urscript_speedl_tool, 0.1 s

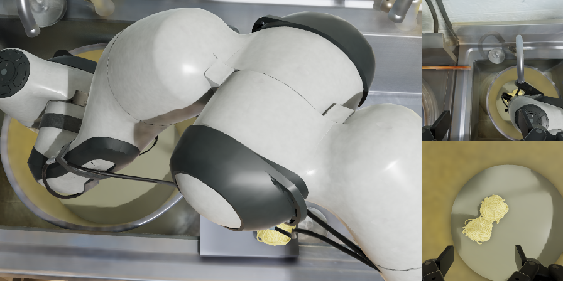R -245 1026 440, 7 98 18, 79 6 -61, 82. L -359 565 399, 1 89 46, 100 2 -6, 89. Camera 950, 0 92 38, 100 0 0

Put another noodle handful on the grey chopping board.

speedl(in_tool([-0.014, -0.020, 0.052, 0.01, 0.01, 0.05]), a=5) # right
rq_move(20) # right
speedl(in_tool([0.000, 0.000, 0.000, 0.00, 0.00, 0.00]), a=5) # left
rq_move(0) # left
